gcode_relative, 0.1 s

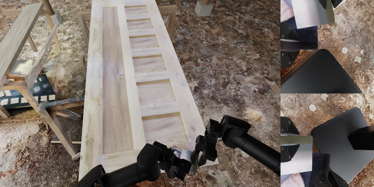R 307 -251 43, -43 14 -89, 47 88 -9, 20. L 277 -118 24, -24 -30 -92, -77 64 -1, 20. Camera 217 75 943, 54 -7 -84, -14 -99 0

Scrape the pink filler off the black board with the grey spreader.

T1 G91 G1 X3.8 Y6.9 Z0.0 A-0.2 B0.0 C0.1 S0.0
T2 G91 G1 X0.0 Y0.0 Z0.0 A0.0 B0.0 C0.0 S0.0
